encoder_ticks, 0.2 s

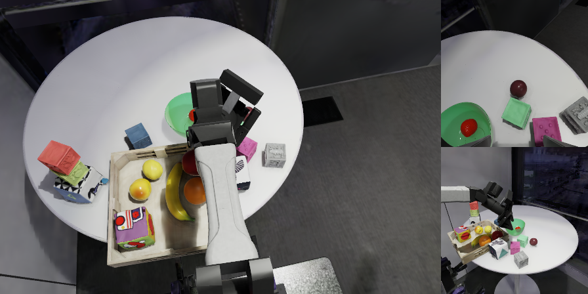R joints -6 118 110 -34 27 36, 538 -117 160, 60 -53 -60, -75 -64 -18, 69. Camera 150 1 766, 47 -12 -88, -25 -97 0
1975,3395,3298,1664,2360,2453,69

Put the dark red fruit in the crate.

1938,3500,3385,1681,2310,2399,69
